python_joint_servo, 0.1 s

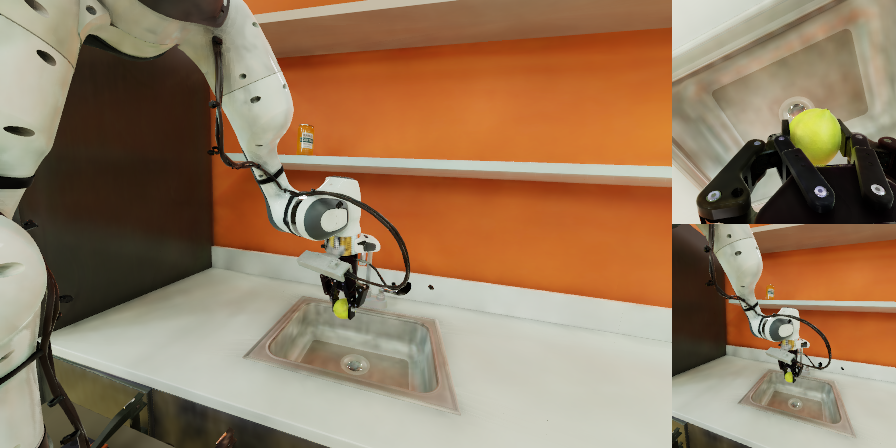R joints -12 15 -13 -132 7 154 -9, 507 -240 98, 11 -5 -99, 40 92 0, 48. Camera -91 -364 423, 96 25 -15, 26 -96 5
arm.servo_j([-0.205, 0.263, -0.231, -2.297, 0.122, 2.679, -0.161])
arm.gripper.move(0.048)

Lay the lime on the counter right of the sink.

arm.servo_j([-0.321, 0.308, -0.262, -2.220, 0.176, 2.654, -0.287])
arm.gripper.move(0.008)
